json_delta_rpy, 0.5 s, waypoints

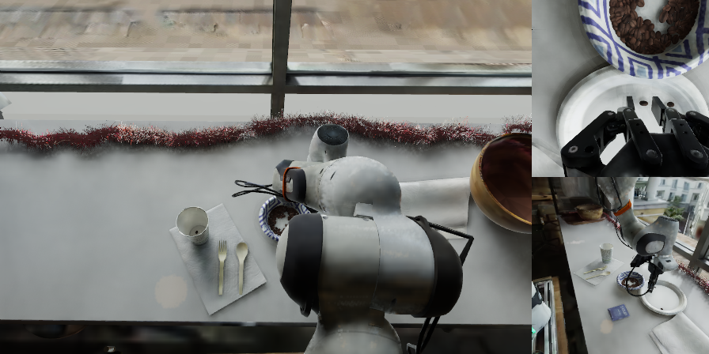R 532 -78 27, -1 0 -100, 77 64 -1, 30. Camera 82 81 1039, 46 -1 -89, -2 -100 0

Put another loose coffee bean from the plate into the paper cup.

{"arm": {"position": {"x": 7.9, "y": -3.4, "z": -11.0}, "rotation": {"roll": 0.1, "pitch": -0.8, "yaw": -0.3}, "grip": 0.35}}
